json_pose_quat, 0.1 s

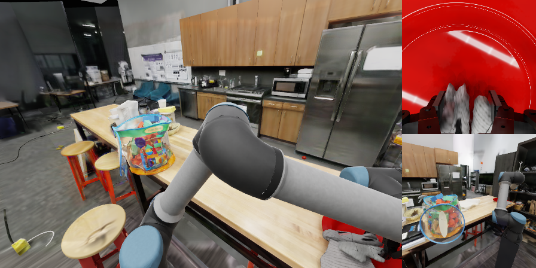R 384 -595 28, 0 1 -100, -90 -45 0, 43. Camera -133 -303 588, 77 47 -43, 50 -87 -6
{"arm": {"position": [0.384, -0.595, 0.028], "rotation": [0.001, -0.850, 0.527, 0.004], "gripper": 0.043}}

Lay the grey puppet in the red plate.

{"arm": {"position": [0.387, -0.598, 0.057], "rotation": [-0.001, -0.850, 0.527, 0.000], "gripper": 0.003}}
